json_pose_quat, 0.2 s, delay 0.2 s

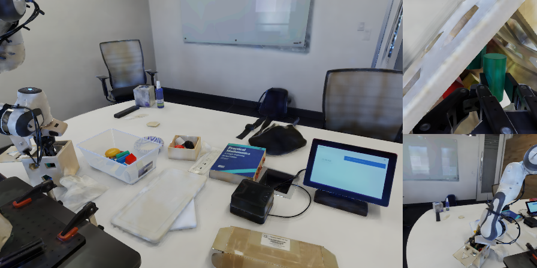R 369 397 71, 5 24 -97, 22 94 25, 27. Camera -61 -625 642, 76 47 -45, 52 -86 -3
{"arm": {"position": [0.369, 0.397, 0.071], "rotation": [0.013, 0.115, 0.986, 0.123], "gripper": 0.027}}

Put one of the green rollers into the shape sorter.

{"arm": {"position": [0.370, 0.399, 0.068], "rotation": [0.014, 0.113, 0.986, 0.125], "gripper": 0.042}}
